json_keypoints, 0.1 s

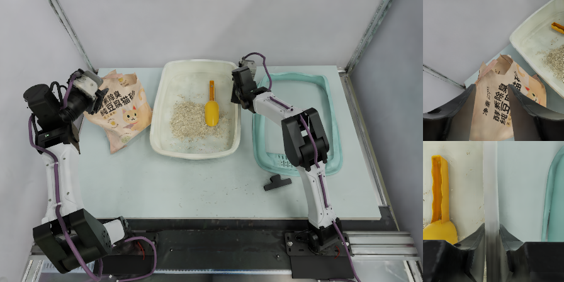R 560 -70 69, 78 10 -62, -1 -99 -16, 14. L 381 353 337, 91 -41 -11, -41 -76 -50, 41. Camera -174 5 949, 51 3 -86, 1 -100 -3
{"right": {"points": [466.3, -81.3, 143.5, 559.9, -52.9, 71.9, 559.6, -86.6, 66.3]}, "left": {"points": [272.3, 402.7, 349.7, 368.6, 330.2, 321.7, 393.3, 376.5, 352.1]}}

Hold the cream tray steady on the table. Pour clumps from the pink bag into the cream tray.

{"right": {"points": [466.3, -81.3, 143.5, 559.9, -59.9, 70.7, 559.7, -79.6, 67.5]}, "left": {"points": [283.1, 445.2, 358.5, 367.6, 352.1, 338.1, 408.6, 423.5, 361.4]}}
